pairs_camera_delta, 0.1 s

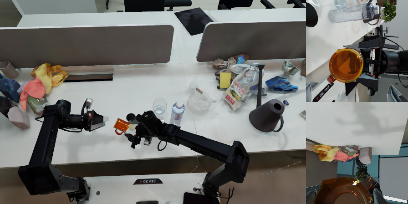R -121 125 846, -78 5 63, -32 83 -47, 58. L -216 89 805, 92 5 39, 38 -38 -84, 77. Camera 983, 1 -55 -84

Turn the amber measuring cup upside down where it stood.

R: position x=-2 y=-7 z=-9 rotation rx=+1.1 ry=-2.0 rz=+0.8 grip=-14 | L: position x=+0 y=+0 z=+0 rotation rx=-0.1 ry=+0.1 rz=+0.0 grip=+1
